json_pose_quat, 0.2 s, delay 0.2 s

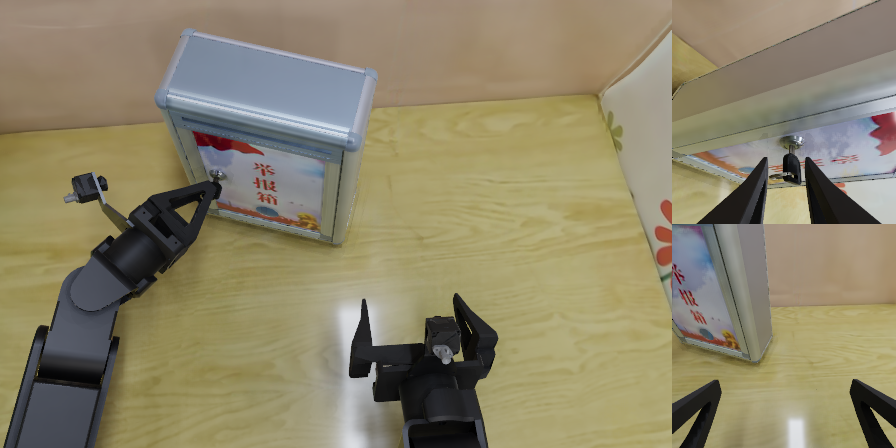R 442 -223 167, 94 1 -35, 1 -100 -1, 99. L 596 9 147, 75 -63 -19, -8 -37 92, 28. Camera 308 -105 764, 37 -6 -93, -6 -100 5
{"right": {"position": [0.442, -0.223, 0.167], "rotation": [0.006, -0.820, -0.003, -0.572], "gripper": 0.099}, "left": {"position": [0.596, 0.009, 0.147], "rotation": [0.523, 0.743, 0.201, 0.366], "gripper": 0.028}}

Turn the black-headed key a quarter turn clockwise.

{"left": {"position": [0.597, 0.003, 0.148], "rotation": [0.526, 0.741, 0.199, 0.366], "gripper": 0.000}}
